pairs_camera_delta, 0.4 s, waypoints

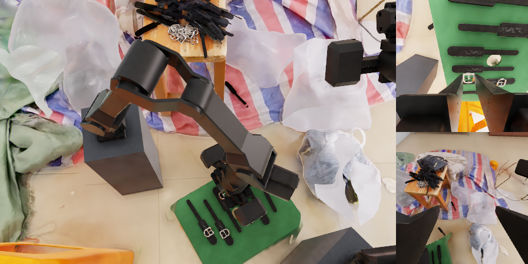R 273 -138 546, -8 -46 88, 99 -12 3, 86. L 65 145 809, -13 45 89, 50 80 -33, 16. Camera 742, -2 -37 -93

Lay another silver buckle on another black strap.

R: position x=+0 y=+0 z=+0 rotation rx=-0.1 ry=+0.0 rz=+0.0 | L: position x=-2 y=+9 z=+20 rotation rx=-2.0 ry=-3.1 rz=+2.5 grip=-3
